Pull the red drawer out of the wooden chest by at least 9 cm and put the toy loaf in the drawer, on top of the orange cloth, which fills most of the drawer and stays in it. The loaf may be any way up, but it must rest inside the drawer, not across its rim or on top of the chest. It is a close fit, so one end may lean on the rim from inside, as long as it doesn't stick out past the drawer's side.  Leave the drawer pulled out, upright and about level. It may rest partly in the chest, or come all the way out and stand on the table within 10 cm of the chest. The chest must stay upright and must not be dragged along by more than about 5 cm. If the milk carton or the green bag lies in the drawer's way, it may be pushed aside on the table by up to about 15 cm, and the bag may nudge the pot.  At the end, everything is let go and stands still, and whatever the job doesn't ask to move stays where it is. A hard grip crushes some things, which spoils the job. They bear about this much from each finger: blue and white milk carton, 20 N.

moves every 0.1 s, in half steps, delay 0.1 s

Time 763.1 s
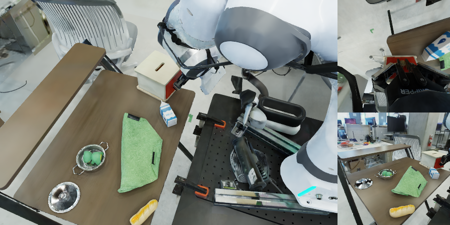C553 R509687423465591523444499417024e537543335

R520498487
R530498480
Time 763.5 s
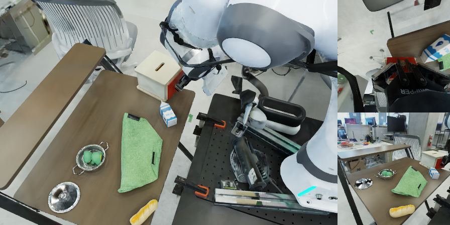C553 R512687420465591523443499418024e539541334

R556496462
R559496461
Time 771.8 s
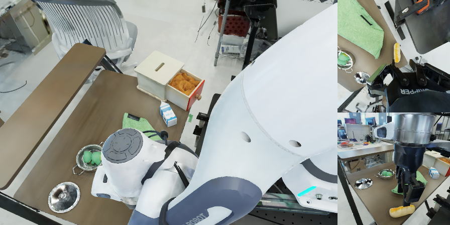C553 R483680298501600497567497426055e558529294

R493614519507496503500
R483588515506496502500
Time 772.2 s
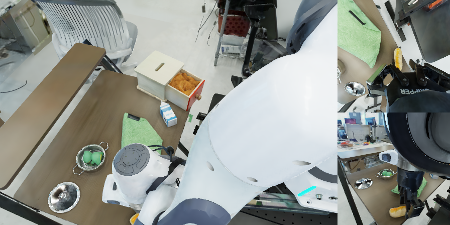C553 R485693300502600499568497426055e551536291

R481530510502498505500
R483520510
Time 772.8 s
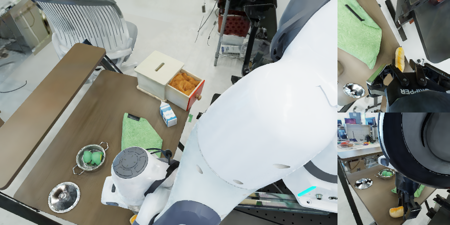C553 R483695300501600498568498427055e549538292

R493514506
R496510505
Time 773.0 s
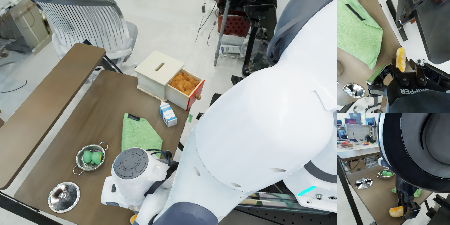C553 R483696300501600499568499427055e548539291

R497504501
hold
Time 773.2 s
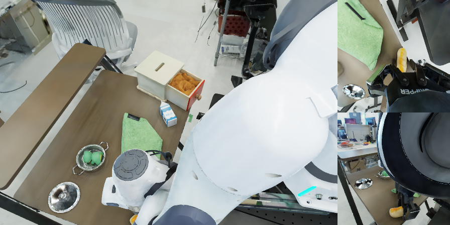C553 R482697301500600500568500427055e547540291

R499496497
R501494498
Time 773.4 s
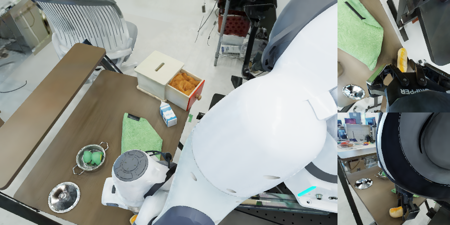C553 R482697301500600500568500427055e547540291

R501496498
R503496499
R503496499
R503496499
R503496499
R503496499
R503496499
R503496499
R503496499
R503496499
R503496499
R504496500
R504498501
R504498501
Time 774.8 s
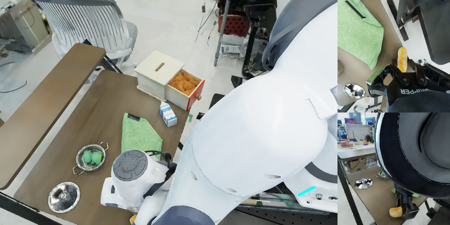C553 R482697300500600499568500427055e547540291

R506500502
R506500502
R504500501500500500460
R502500501500500500460
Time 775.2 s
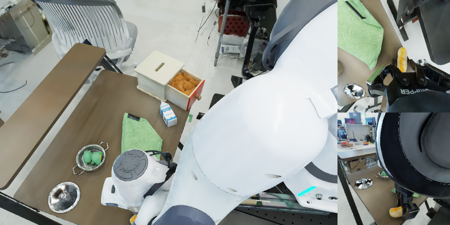C553 R482697301500600500568500427052e547539291

R500498500500500500460
R500500500500500500460
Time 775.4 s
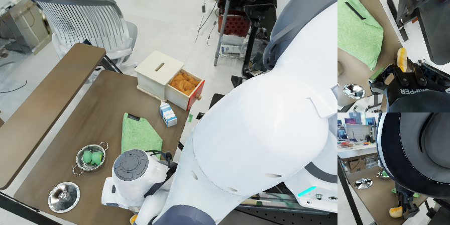C553 R482697301500600500568500427033e548539291

R500500500500500500467
R500500500500500500470
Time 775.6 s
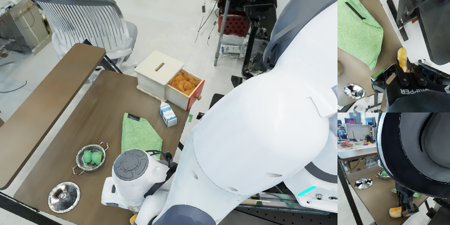C553 R482697301500600499568500427029e548539291

R500500500500500500470
R500500500500500500470
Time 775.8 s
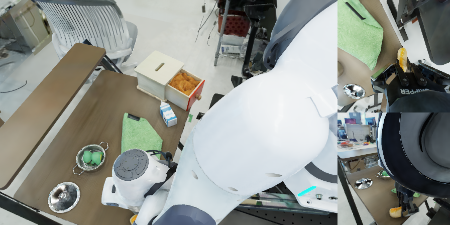C553 R482696301500600499568500427029e548539291

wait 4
R500486500
R500472500
R500430500
R502394501
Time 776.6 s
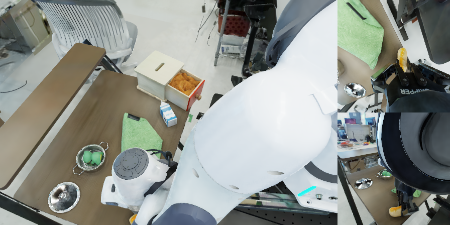C553 R481694301499600499568500427029e549537291

R507354514501512498490
R514330525501528498490
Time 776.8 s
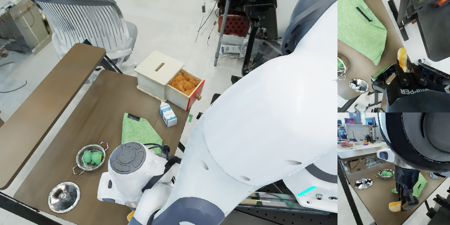C553 R480685302499600500568501427029e554532292

R523354572499548497490
R530388613498564499490
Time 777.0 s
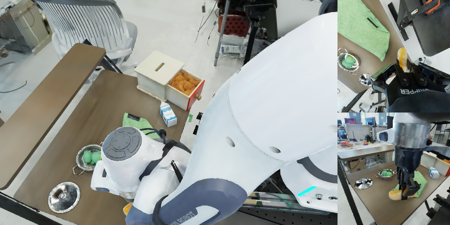C553 R480673306499600501561501421029e561526296

R534438652498580499490
R533472671499590497490e512476567
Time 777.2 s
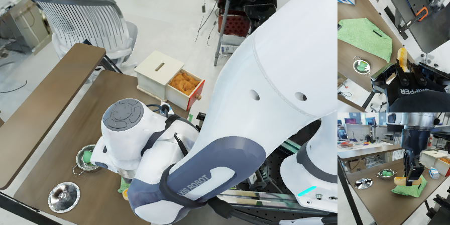C553 R482666317499600499545500411029e565521301

R531490670501596496490e495490554
R526496666503598497490
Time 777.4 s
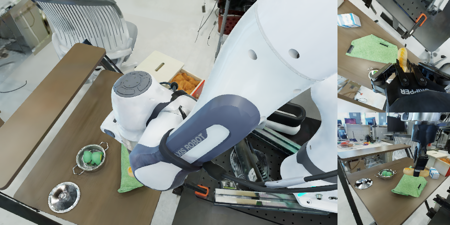C553 R485665330499600498522499402029e566520306

R524496661503600499490
R524494654503600499490
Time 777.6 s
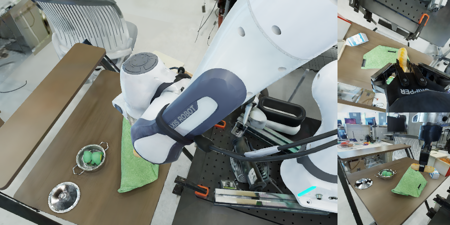C553 R488665343500600499496499400029e565520310

R526496650503602499490
R527498653503602499490
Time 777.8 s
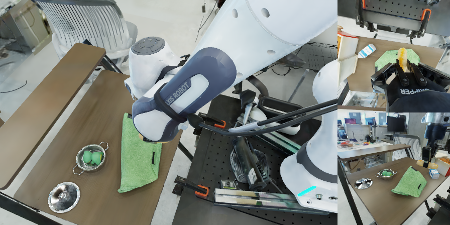C553 R491665354499600498471498404029e564519312

R531502657505602498490
R536504663506602496490
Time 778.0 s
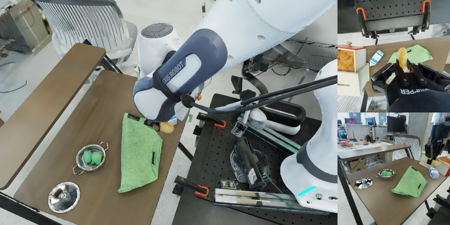C553 R495665365498600497447496415029e563520315

R540504669507602494490e446532521
R544502675507602494490e439536527
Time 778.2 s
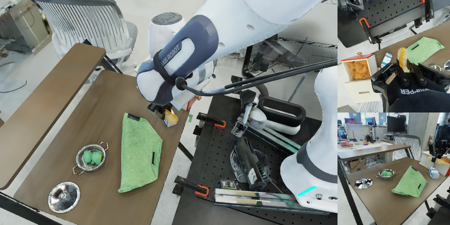C553 R500665376498600497427497432029e561521317

R550504680507596494490
R557506680506592496490
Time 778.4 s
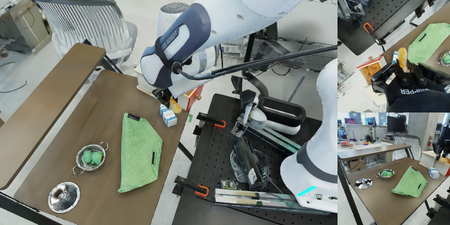C553 R505665388498600497412497453029e559522320

R555508669507578494490
R551510657505566493490
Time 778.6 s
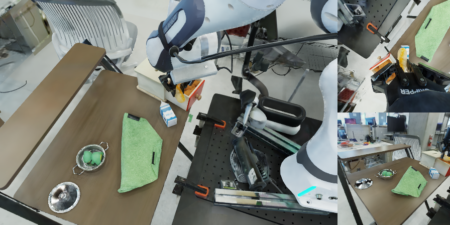C553 R511666400497600497404497473029e556524324

R533510621505546493490e445544536
R516508593505530493490
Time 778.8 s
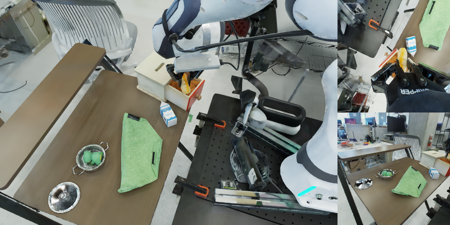C553 R517666410497600498401497487029e554526328

R496508557505516493490
R484506534504510495490
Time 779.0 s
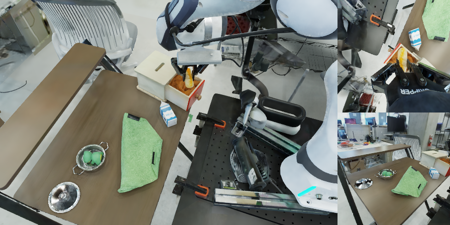C553 R519666414498600498400498492029e552527329

R478506523506506496490
R477506519506504496490
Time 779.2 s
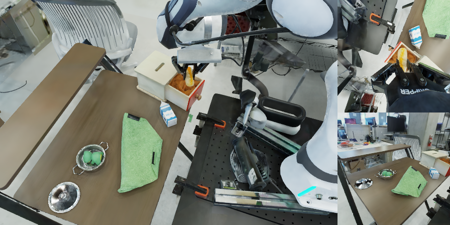C553 R519666414498600498400498493029e552527330

R481504520506504496490
R482504523506504496490
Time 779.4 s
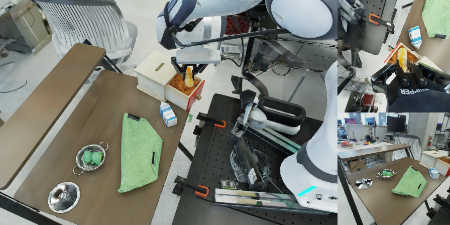C553 R518667414498600498400498493029e551528330

R485504520504502495490
R491504516
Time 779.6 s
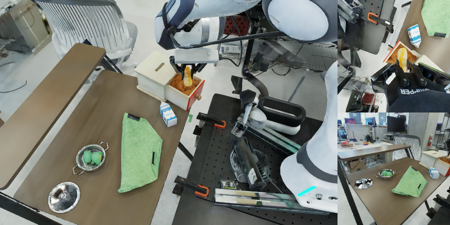C553 R517667416499600500400499494029e550529329

R496504509
R500502504
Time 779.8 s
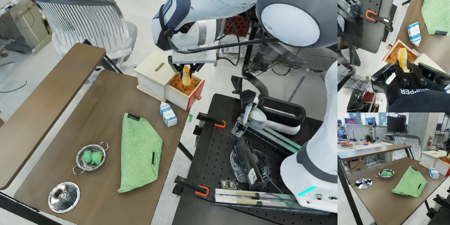C553 R516667417500600500400500494029e548530329

hold
R501496496
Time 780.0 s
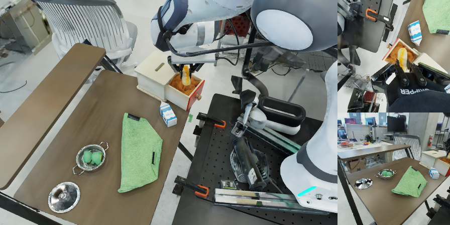C553 R517668418501600500400501494029e548531329

R500496496
R498496495
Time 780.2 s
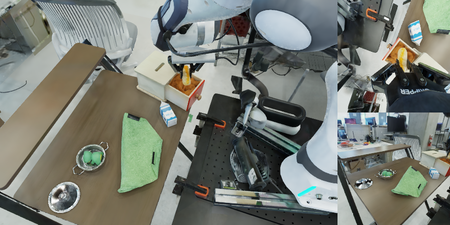C553 R517668418501600500400501494029e548531329

R498496495
R498496495
R498496495
R498496495
R498496495
R500496496
R501496496
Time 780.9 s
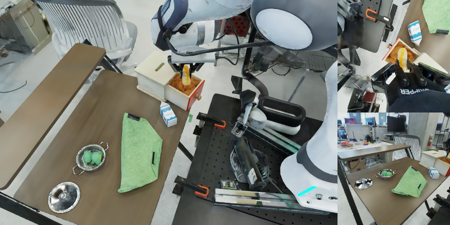C553 R516667417500600500400500494029e548530329

R503498497
R505500498
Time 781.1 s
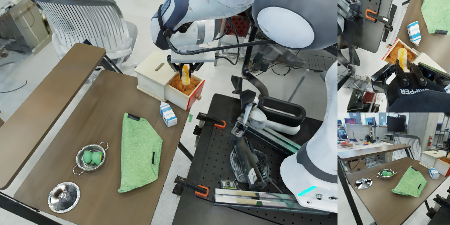C553 R516667417500600500400500494029e548530329

R505502498
R507502499
